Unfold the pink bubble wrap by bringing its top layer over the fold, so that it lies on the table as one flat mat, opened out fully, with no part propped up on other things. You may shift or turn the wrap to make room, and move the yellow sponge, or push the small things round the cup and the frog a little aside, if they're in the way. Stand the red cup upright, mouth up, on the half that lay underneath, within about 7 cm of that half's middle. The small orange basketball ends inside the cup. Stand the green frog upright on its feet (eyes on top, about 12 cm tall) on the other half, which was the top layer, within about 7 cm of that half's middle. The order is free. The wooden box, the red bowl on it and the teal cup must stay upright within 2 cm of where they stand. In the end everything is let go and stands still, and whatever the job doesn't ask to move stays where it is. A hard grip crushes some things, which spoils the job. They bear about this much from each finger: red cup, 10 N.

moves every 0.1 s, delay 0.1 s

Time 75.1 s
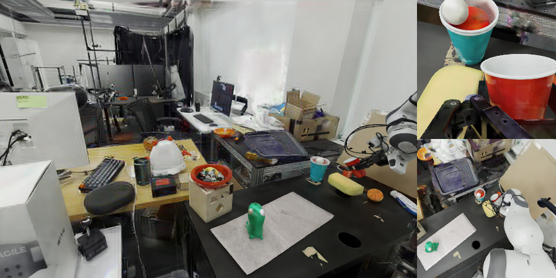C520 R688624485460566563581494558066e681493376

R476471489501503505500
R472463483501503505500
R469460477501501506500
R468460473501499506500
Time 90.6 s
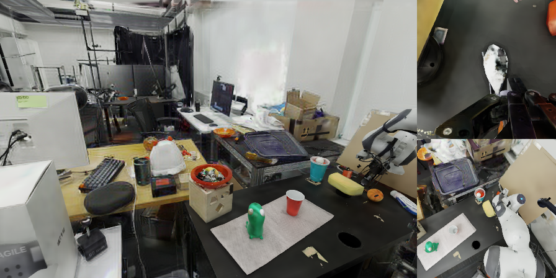C520 R705651482480594526577498564000e681521377

R498490499
R496473489501501500540
R494458480501501500540
R492455469500500500540
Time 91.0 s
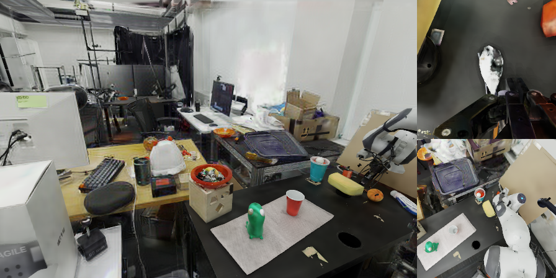C520 R706648482481595527578497563013e681516377

R490456461499499500540
R491466453496497498540
R493475449495496497540
R495485459496497497540
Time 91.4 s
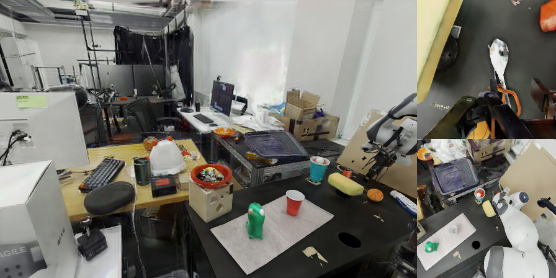C520 R705637473482596523577500564051e681501377

R499493461496496495535
R501497466496496494526
R502500469496495494516
R501500477497496495506
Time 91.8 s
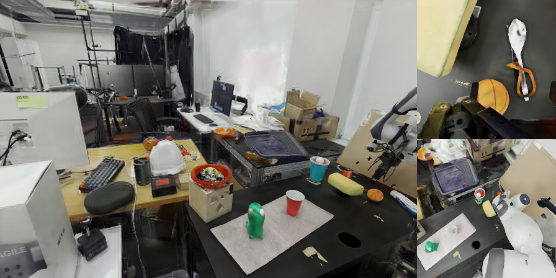C520 R705635464484597516576502565086e680492376

R501499481498496495500
R501499484498496495500
R501499485499497496500
R501499486499497496500
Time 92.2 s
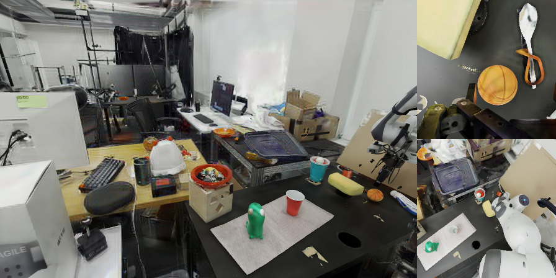C520 R705635459487598512574502567086e678490376

R501500486499497496500
R501500487499497496500
R500500487499497496500
R500499491499498497500
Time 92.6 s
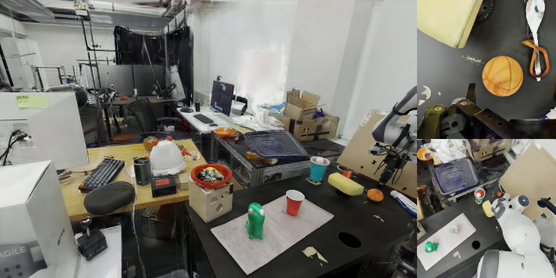C520 R706635456488599510573502569086e677489376

R499499494
R499499497
R498499497
R498500497
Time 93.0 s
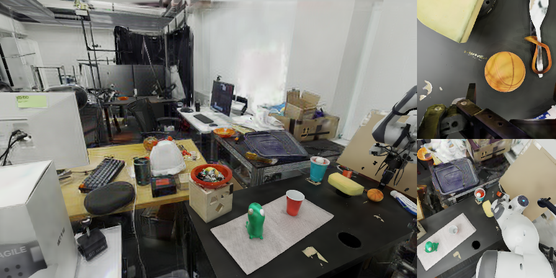C520 R706635455489599509572502569086e676488376

R498500498
hold
hold
hold
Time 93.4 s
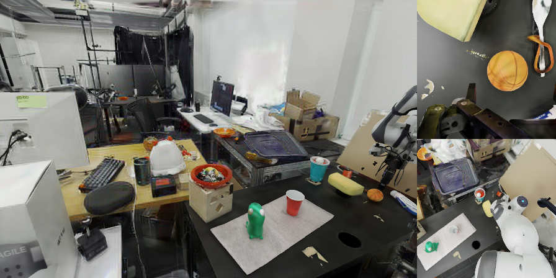C520 R706635454490599509572501570086e676487376

hold
hold
hold
R495503512504502503460
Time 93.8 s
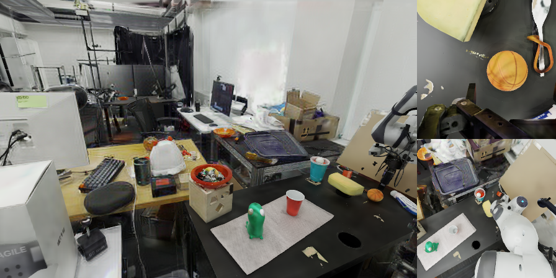C520 R706635454490599509572501570086e676487376

R489506524508504505460
R484509535511505508460
R482513542513507510460
R484522544513506510460
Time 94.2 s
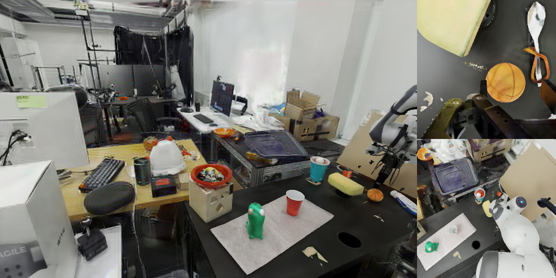C520 R701634460487598516574499567052e677489376

R487531543512505509460
R494529533509503507460
R497533527507502505468
R499534523506502504478
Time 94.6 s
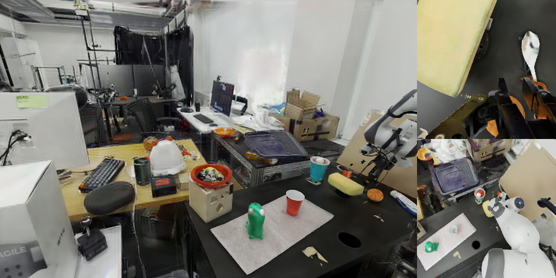C520 R697640467483596523577499564012e680496377

R499532521506501503488
R499527519505501503500
R500525517505501503500
R502522515505501503500
